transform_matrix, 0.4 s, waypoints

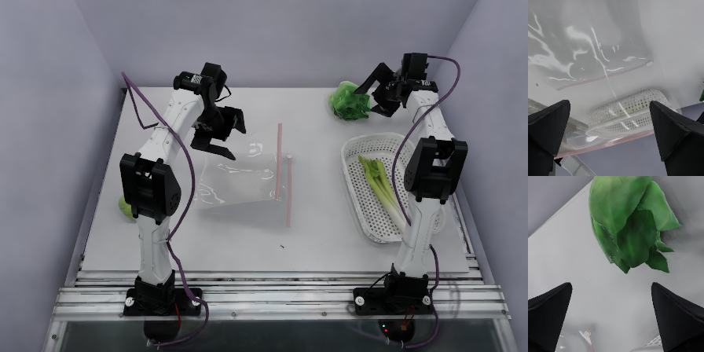R 599 -295 142, 68 26 -68, -30 -74 -60, 83. L 396 117 184, 10 -19 -98, 93 -32 16, 83. Camera -165 38 972, 50 0 -87, 0 -100 0
right matrix: 0.662 -0.303 0.685 0.599 -0.614 -0.744 0.264 -0.295 0.430 -0.595 -0.679 0.142; gripper: 0.083
left matrix: 0.340 0.935 0.100 0.396 0.928 -0.317 -0.194 0.117 -0.150 0.159 -0.976 0.184; gripper: 0.083

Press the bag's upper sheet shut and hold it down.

right matrix: 0.689 0.206 0.695 0.543 -0.103 -0.922 0.374 -0.216 0.717 -0.329 -0.614 0.189; gripper: 0.084
left matrix: 0.292 0.956 -0.015 0.393 0.957 -0.292 0.007 0.111 0.002 -0.016 -1.000 0.093; gripper: 0.084
